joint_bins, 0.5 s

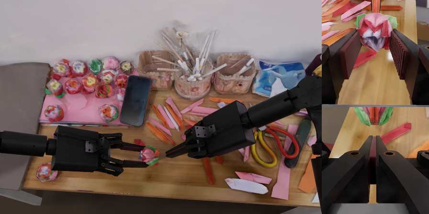R joints -76 63 108 -82 87 102 -81, 462 -203 73, -15 74 -66, 98 18 -2, 0. L joints 43 92 -54 -78 -52 48 17, 449 -124 76, 12 -81 -57, -98 -18 5, 35. Camera 242 -244 761, 46 11 -88, 7 -99 -8

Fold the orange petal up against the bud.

130 130 128 119 127 128 139 0 128 128 128 128 128 128 128 101
